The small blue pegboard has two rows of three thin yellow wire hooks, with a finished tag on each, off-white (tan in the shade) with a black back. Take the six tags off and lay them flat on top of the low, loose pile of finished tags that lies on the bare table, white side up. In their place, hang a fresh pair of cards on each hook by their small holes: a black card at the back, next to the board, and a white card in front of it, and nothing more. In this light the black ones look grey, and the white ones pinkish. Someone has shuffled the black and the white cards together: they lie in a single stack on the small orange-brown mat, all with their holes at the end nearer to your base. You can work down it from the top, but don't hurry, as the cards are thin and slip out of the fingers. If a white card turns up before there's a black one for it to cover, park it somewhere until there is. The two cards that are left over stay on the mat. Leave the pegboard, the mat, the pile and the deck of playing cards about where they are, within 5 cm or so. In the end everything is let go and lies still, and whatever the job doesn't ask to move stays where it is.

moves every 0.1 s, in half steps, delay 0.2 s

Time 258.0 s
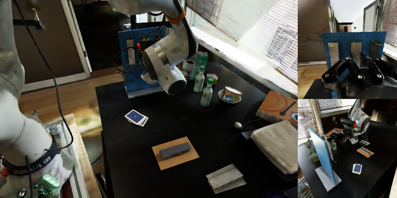C540 R494578449470499595595500530030e458482342

R504502503500502500490
R507504507498504500490
R504504513
R499504518
R497502522
R494500525500500500490
R492500523
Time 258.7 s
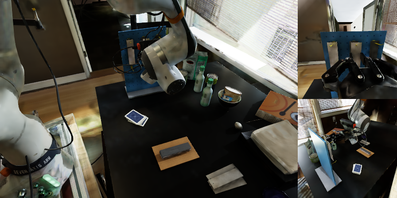C540 R494579451471500596596500529030e458482342

R491498521502496500490
R492500515
R494502509
R497502506
R497502504
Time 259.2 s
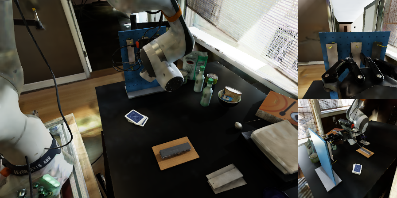C540 R493579454471500596596499529030e457482343

R497502504500500500514
R498500502500500500512
R500500500500500500512
R500500500500500500506
hold
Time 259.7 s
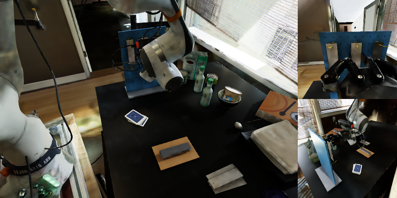C540 R493579454470500595595500530039e458483344

hold
hold
hold
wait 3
R504500490500500500520
R505500481500500500520
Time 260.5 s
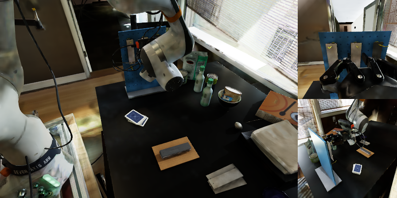C540 R493579454470500596596500530042e458483343

R510500461500500500517
R511500445500498500508
R509506429497490493500
R507506418494484487500
R506510412489476478500
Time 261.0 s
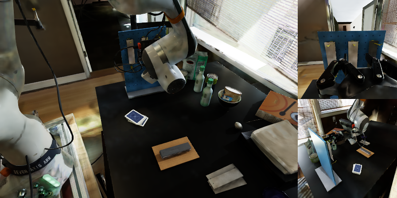C540 R496580451472501596596499528062e459483342

R506510410487472470500
R508512410483468465500
R508514408482466463500
R509520406482466463500
R509526406482466463500
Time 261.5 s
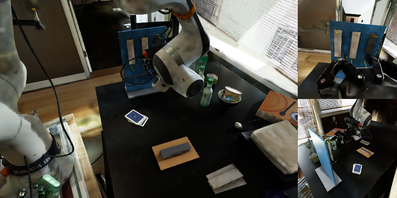C540 R499585435460514591590487541061e459482338

R505520430486474473500
R505524430486476473500
R504530424484474471500
R502526434486478475500
R507528428484478475500
